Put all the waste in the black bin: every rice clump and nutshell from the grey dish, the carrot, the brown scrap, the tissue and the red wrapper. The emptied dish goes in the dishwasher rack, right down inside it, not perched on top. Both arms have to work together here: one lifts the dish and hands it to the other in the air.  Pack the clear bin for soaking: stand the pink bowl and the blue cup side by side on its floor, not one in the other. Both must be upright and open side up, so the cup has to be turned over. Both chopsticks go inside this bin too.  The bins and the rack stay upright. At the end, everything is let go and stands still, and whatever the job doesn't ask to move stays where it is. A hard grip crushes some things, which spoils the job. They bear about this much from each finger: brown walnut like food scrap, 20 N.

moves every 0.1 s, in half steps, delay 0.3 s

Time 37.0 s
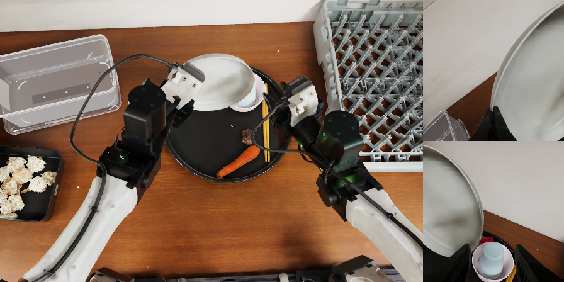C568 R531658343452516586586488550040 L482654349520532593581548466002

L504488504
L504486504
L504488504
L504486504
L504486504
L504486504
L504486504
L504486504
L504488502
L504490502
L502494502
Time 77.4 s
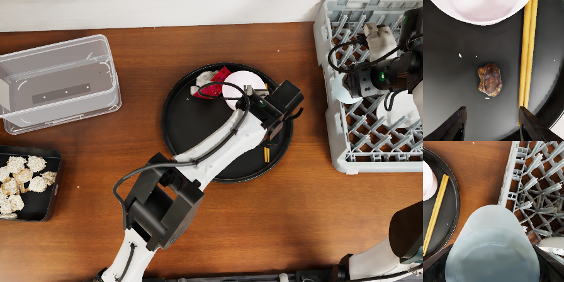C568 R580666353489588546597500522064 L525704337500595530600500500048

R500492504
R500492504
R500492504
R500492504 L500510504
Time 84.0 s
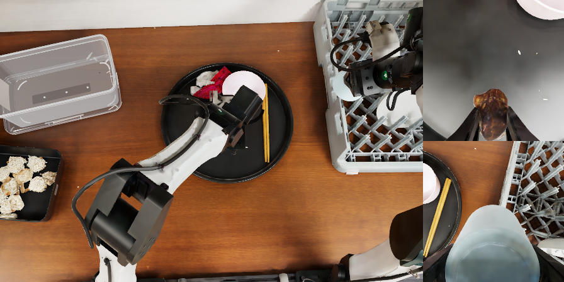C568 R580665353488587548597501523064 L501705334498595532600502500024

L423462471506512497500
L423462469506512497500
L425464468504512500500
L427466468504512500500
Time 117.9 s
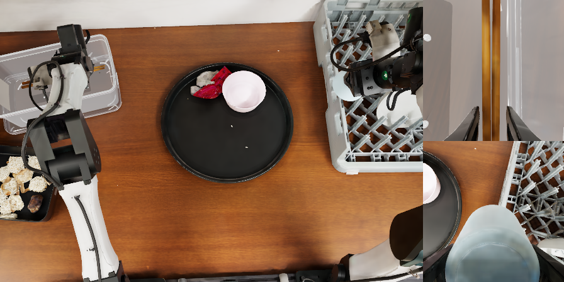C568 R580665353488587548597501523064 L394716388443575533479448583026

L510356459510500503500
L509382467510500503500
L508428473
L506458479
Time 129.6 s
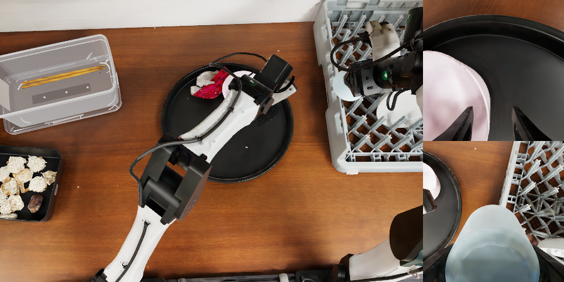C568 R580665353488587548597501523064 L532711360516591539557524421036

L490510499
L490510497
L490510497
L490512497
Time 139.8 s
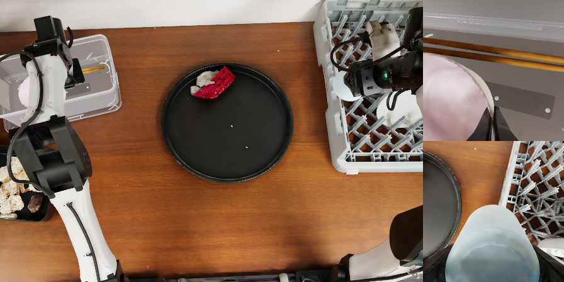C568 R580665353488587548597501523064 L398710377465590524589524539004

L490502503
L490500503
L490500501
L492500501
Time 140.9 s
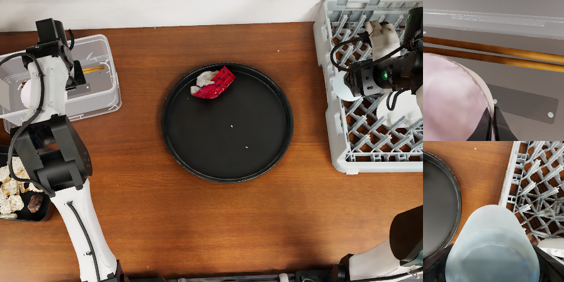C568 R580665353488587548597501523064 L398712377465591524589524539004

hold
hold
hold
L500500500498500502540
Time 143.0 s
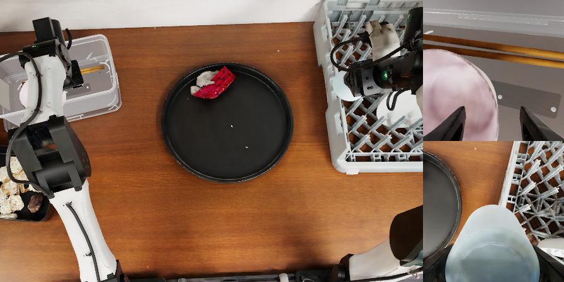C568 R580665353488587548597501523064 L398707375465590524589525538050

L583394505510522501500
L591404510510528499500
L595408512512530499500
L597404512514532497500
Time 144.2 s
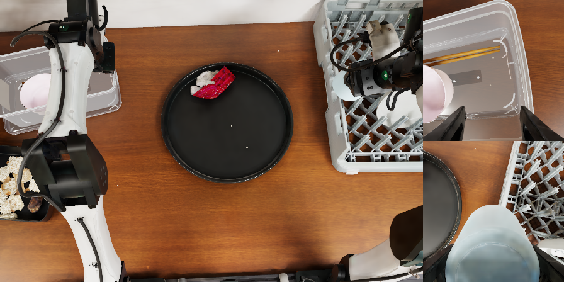C568 R580665353488587548597501523064 L431687377478590539598522505050

L606468499509536493500
L606472499509536493500
L604474497509536493500
L604478497509536493500
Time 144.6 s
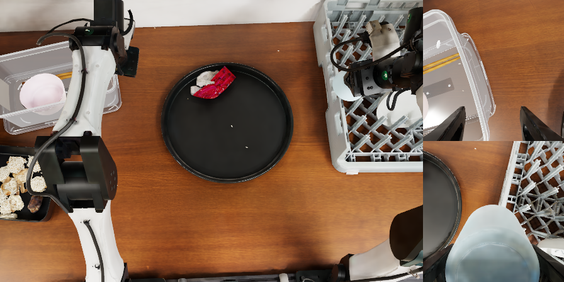C568 R580665353488587548597501523064 L446689378487590541597519487050

L602480497509536491500
L602482497509536491500
L604488495509536491500
L602496495507534491500
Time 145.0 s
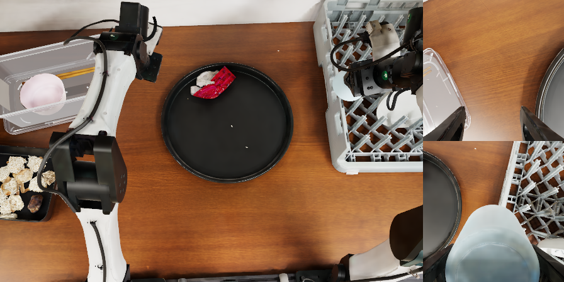C568 R580665353488587548597501523064 L460693379496590544594518471050

L604502493505534492500
L602508495503536492500
L602522493501536494500
L602534493499534494500
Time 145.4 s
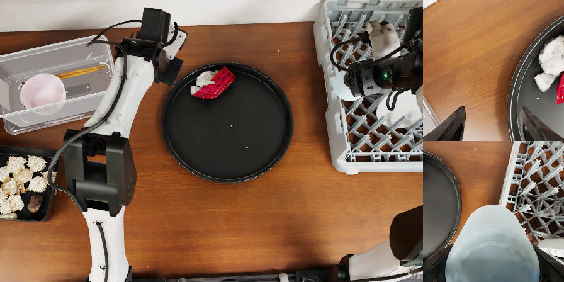C568 R580665353488587548597501523064 L473695379506588547589517457050

L602538493499534494500
L598532493497532494500
L576518495499524494500
L568504500501518494500
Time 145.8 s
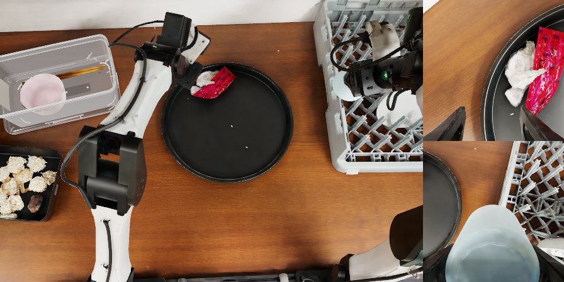C568 R580665353488587548597501523064 L487700380515587546581516444050

L563488507505514494500
L563484509507512493500
L561486505505510494500
L551488504503508494500
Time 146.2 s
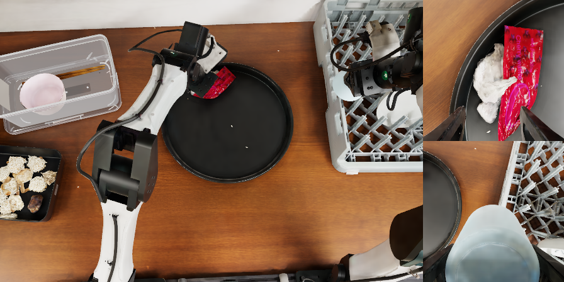C568 R580665353488587548597501523064 L495706378518589542576515436050

L545486506503506494500
L541484505503506494500
L540484503503506494500
L542484502503506494500
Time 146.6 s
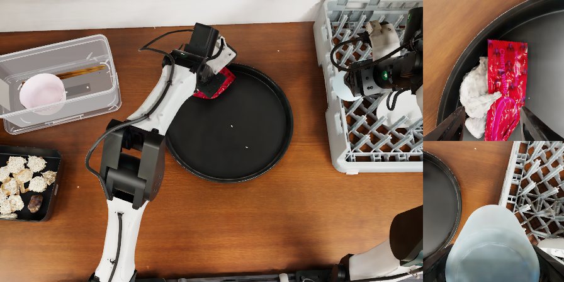C568 R580665353488587548597501523064 L500708379520588542574515434050

L544484502503504494500
L540484503503504494500
L534484501503504494500
L526480504503502494500
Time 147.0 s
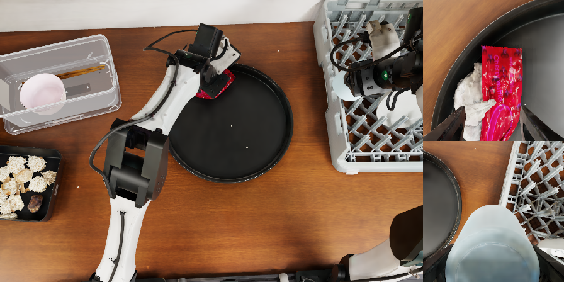C568 R580665353488587548597501523064 L503708379521588542573515433050

L524480504503502494500
L524480504503502494500
L524480504503502494500
L524478504503502494500
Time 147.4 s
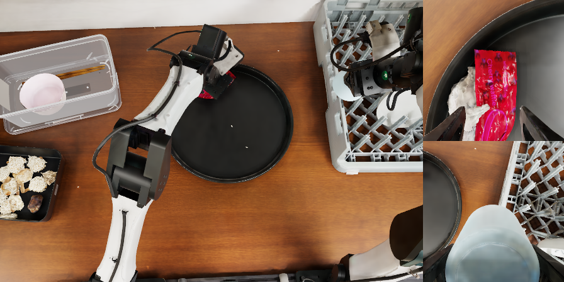C568 R580665353488587548597501523064 L504709379521588542572515432050

L524478504503502494500
L522482500501500494500
L518486498
L518486498
L518488498
L518488498
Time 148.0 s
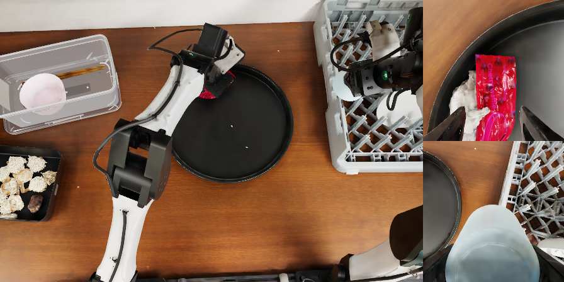C568 R580665353488587548597501523064 L505708380522588543572515433050

L518488498
L518488498
L516490497
L516490497
L516490497
L516490497
L516490497
L516490497
L516490497
L516490497
L514490497
L512490499
L512490499
L512490499
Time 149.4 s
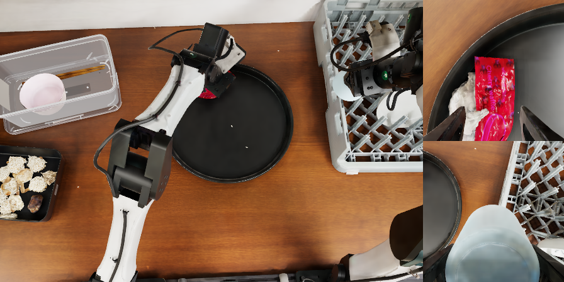C568 R580665353488587548597501523064 L505707380522587543572515433050

L512494497
L512494497
L510496495
L514502503502500496512
L519510508504500496512
L524524518507498493506
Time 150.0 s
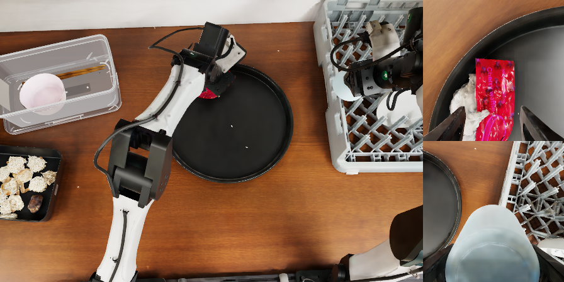C568 R580665353488587548597501523064 L505707380522587544572515433050

L526536520508498495500
L521542514504498496500
L517544509500498498500
L513536507500498498500
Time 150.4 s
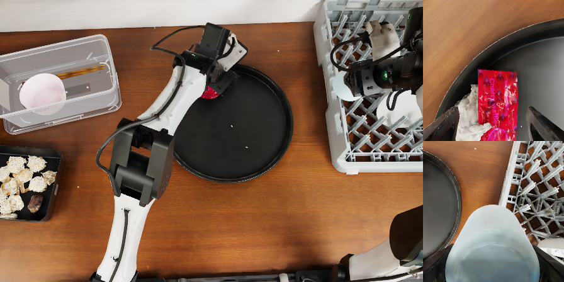C568 R580665353488587548597501523064 L508708384525583549573517434061

L511526507502498498500
L513516509
L510512505504498498500
L511514507
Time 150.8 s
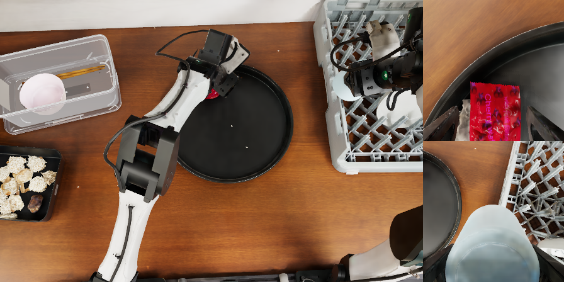C568 R580665353488587548597501523064 L510715386525583550573517434061

L510512505
L508518501502498500500
L508512503
L508504501
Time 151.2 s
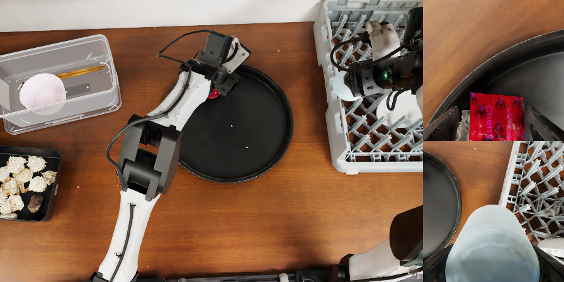C568 R580665353488587548597501523064 L510716388526582552574518435061

L506508495
L504508496
L504508496
L504506496
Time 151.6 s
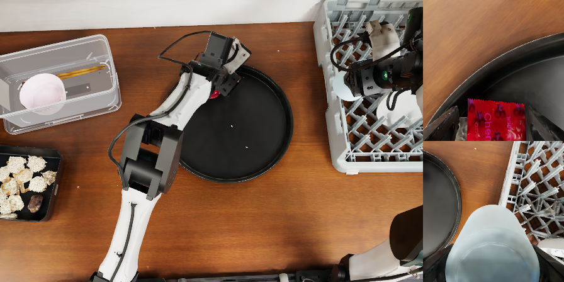C568 R580665353488587548597501523064 L511717389527580553574518435061

L504506496
L504506496
L504506496
L502506496
L498506498
L496506498
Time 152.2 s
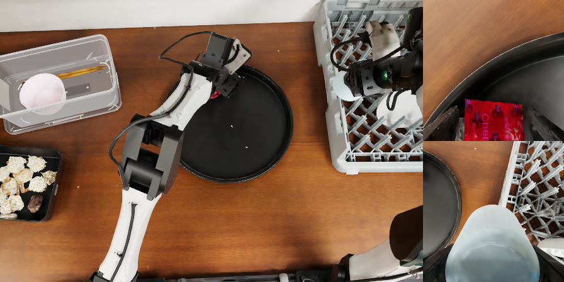C568 R580665353488587548597501523064 L512717388527580553574518435061

L496506498
L496506498
L496506498
L496506498
L496506498
L496506498
L496504498
L496504498
L496504498
L498504498
L496504498
L498504498
L496504498
L498504498
L498504498
L498504498498500500495
L498504498498500500495
L498502498498500500490
L498502498498500500490
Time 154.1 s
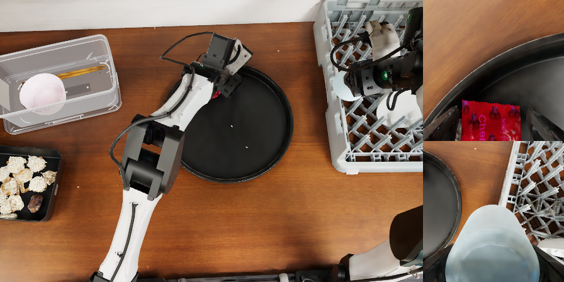C568 R580665353488587548597501523064 L512718388527581553574518435060

L498500498500500500490
L498500500500500500490
L498500498498500500490
L498500500500500500490
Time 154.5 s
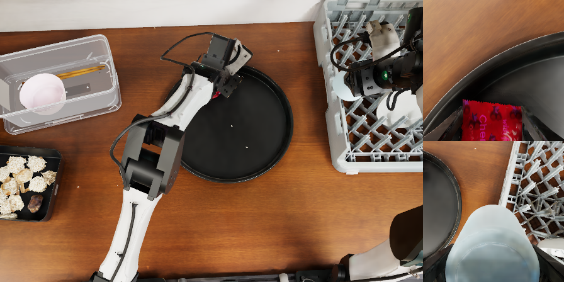C568 R580665353488587548597501523064 L512718388526581553574518435046

L498498500500500500490
L498498500500500500495
L498500500500500500495
L498498500500500500495
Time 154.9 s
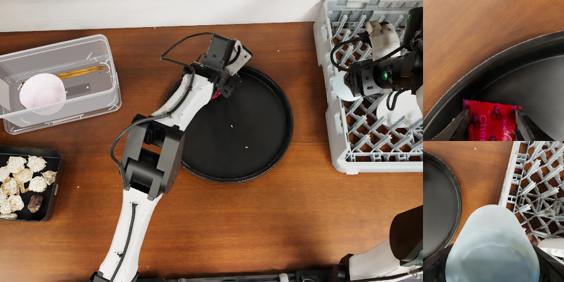C568 R580665353488587548597501523064 L512718388526581553574518435038

L498498500500500500505
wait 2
L502496496
L507494491
L517480484
L524466478
L524440476
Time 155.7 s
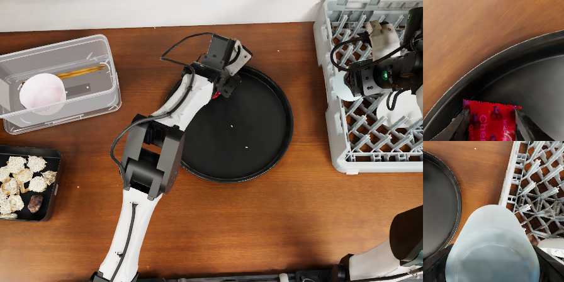C568 R580665353488587548597501523064 L512718388526581553574518436038

L520416476504502496500
L500400478509498493500
L482390479513494491500
L460394475515490491500
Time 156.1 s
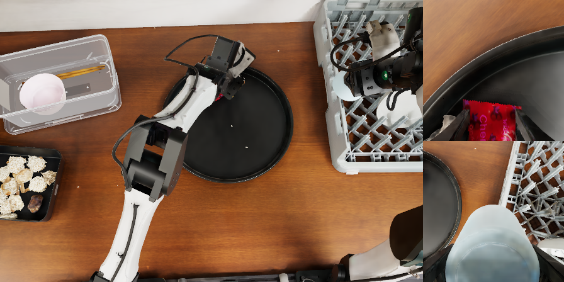C568 R580665353488587548597501523064 L514718384524583550574518435038

L445406469517486492500
L429424464514484495500
L417436465512480495500
L413440465512480497500
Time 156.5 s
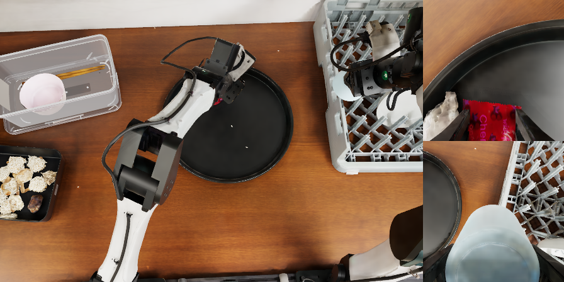C568 R580665353488587548597501523064 L511711378525581553576518437038

L415440465512480497500
L417438467514480497500
L415438469514480497500
L415442469512480497500
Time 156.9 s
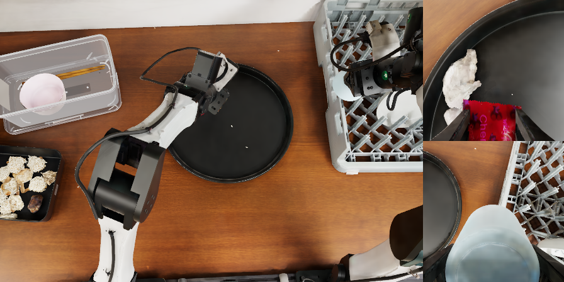C568 R580665353488587548597501523064 L499709370520580556581519444038

L413444471512480497500
L413446471514480497500
L415448471514480497500
L413450471512482499500
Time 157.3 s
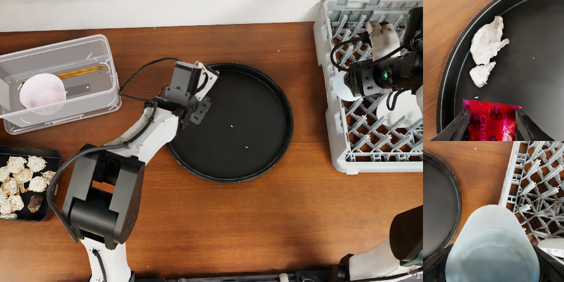C568 R580665353488587548597501523064 L486707363514579559586520453038

L413452471512482499500
L413454473514482499500
L413456473514482499500
L413458471512482501500
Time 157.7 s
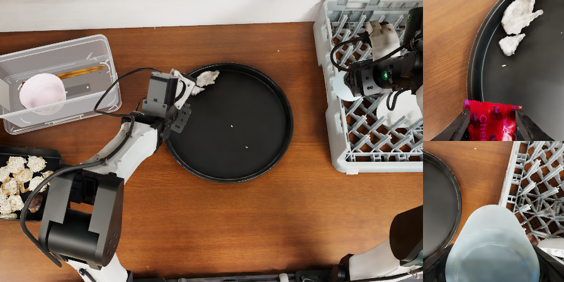C568 R580665353488587548597501523064 L472705356509578562590520462038

L413458471512484501500
L413458473512484501500
L414460475512486503500
L418462477512488503500
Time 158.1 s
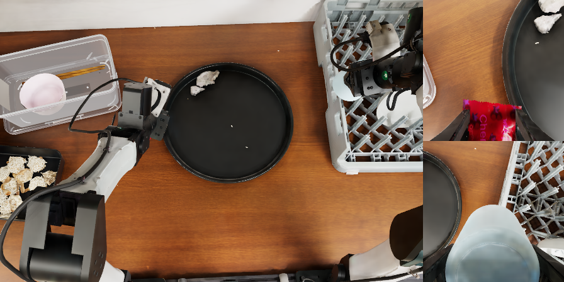C568 R580665353488587548597501523064 L457703350501577564594521474038

L420464475512490503500
L420466475510490503500
L422466477510490503500
L422468479510492503500
